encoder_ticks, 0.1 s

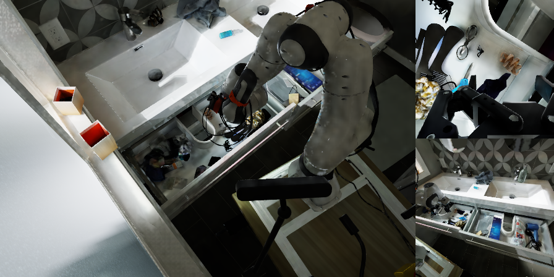R joints 10 23 6 -151 6 189 62, 455 130 -128, 25 9 -96, 75 61 25, 87. Camera -138 545 972, 39 -23 -89, -50 -87 1
2158,2313,2120,329,2111,4200,2752,87

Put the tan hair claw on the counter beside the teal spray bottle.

2176,2354,2120,351,2144,4243,2788,88
